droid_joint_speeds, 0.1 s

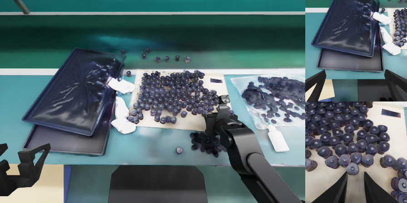R joints 15 23 22 -118 -12 -23 50, 431 -193 32, 71 7 -70, 11 -99 1, 27. L joints -30 -2 55 146 51 -25 -85, 277 323 200, 71 0 -70, 0 -100 0, 99. Torso joints 78. Base. Camera 218 25 522, 49 1 -87, 0 -100 -1

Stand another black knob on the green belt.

[-0.03, -0.03, 0.02, 0.07, -0.02, 0.02, -0.03, 0.73, 0.00, 0.00, 0.00, 0.00, 0.00, 0.00, 0.00, 0.01, 0.000, 0.000, 0.000, 0.00]
